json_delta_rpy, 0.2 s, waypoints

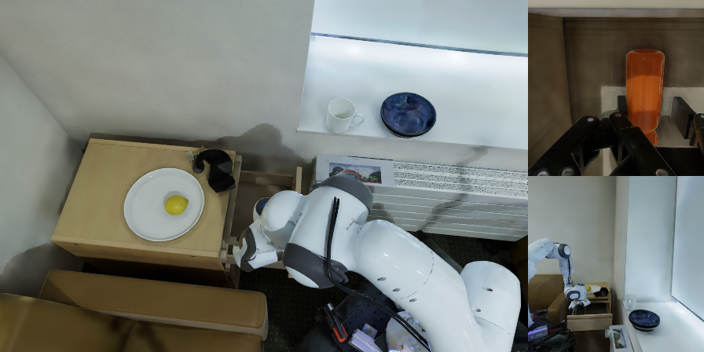R 498 89 35, 0 0 -100, 72 69 0, 44. Camera 205 331 1321, 35 -28 -89, -64 -77 -1

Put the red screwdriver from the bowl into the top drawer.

{"arm": {"position": {"x": -0.6, "y": -1.3, "z": 1.8}, "rotation": {"roll": -0.1, "pitch": 0.3, "yaw": 0.4}}}
